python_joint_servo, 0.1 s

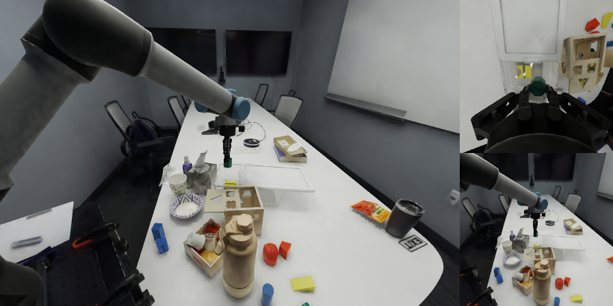R joints -180 -45 73 -109 -98 51, 707 101 207, -16 -13 -98, -75 -63 21, 35. Camera 215 -412 592, 63 63 -45, 71 -71 0
arm.servo_j([-3.142, -0.780, 1.278, -1.909, -1.706, 0.883])
arm.gripper.move(0.035)

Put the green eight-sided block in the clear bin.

arm.servo_j([-3.143, -0.774, 1.286, -1.922, -1.706, 0.881])
arm.gripper.move(0.000)
